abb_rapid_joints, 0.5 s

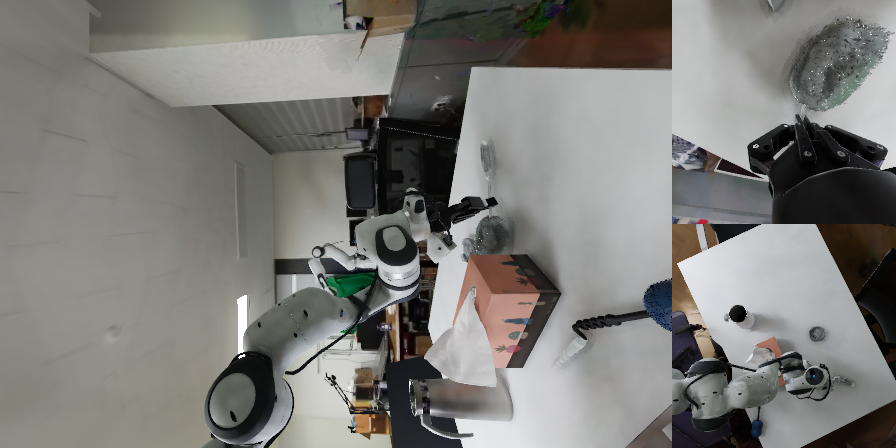R joints -18 60 -1 -87 -12 159 28, 697 -250 34, 18 -18 -97, 59 81 -4, 4. Camera 97 -619 368, 82 57 7, 5 6 -100
MoveAbsJ [-18.3,59.8,-0.7,-86.8,-12.1,159.3,28.1], vmax, fine, tool0;
g_MoveTo 4.0;

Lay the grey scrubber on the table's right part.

MoveAbsJ [-19.9,62.2,1.0,-84.6,-11.4,160.1,26.7], vmax, fine, tool0;
g_MoveTo 34.4;
